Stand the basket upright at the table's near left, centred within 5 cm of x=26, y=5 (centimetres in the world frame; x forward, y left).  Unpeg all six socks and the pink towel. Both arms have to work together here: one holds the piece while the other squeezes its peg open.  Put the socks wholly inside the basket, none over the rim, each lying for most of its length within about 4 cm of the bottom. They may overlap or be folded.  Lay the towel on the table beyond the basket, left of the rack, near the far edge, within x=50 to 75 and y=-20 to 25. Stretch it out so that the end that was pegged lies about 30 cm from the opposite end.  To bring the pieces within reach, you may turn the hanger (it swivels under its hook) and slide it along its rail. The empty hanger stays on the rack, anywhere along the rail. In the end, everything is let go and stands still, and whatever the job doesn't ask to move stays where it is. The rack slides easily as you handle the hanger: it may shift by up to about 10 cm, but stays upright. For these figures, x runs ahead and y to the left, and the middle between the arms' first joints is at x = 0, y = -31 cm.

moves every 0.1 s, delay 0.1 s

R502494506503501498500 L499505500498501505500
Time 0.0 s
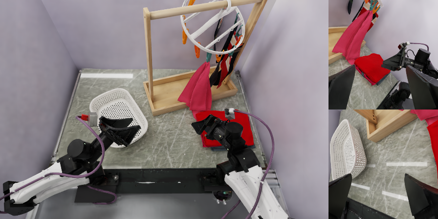C559 R547692340458536583575565510086 L476656324565473571544438436087

R504488512507502495500 L498509501497503510500
R508473527515505489491 L496519501493506522500
R512456540523507484491 L494522499491510531500
R516439551531510481486 L497527494488515538495
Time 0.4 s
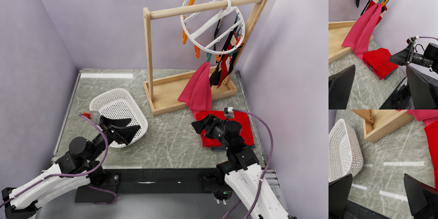C559 R547693341459537583577563510084 L475661327566482573552440439087

R517425556537511479492 L501539489485520543495
R519419557540511478488 L502548486483522546494
R519417556541511478493 L499549484483522546500
R520415555541511478488 L495544484485521545500
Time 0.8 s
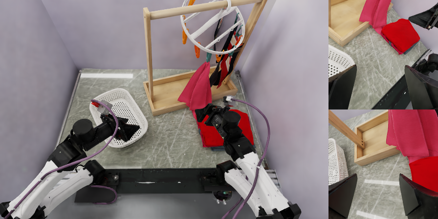C559 R551682357473524593590541516067 L473670329571523567569457442081

R521413554541512478493 L490540486486520544500
R522412550541512479489 L487537489487518544495
R521412546540512480494 L485536491488518544495
R518421533535510484493 L484534493489517544495
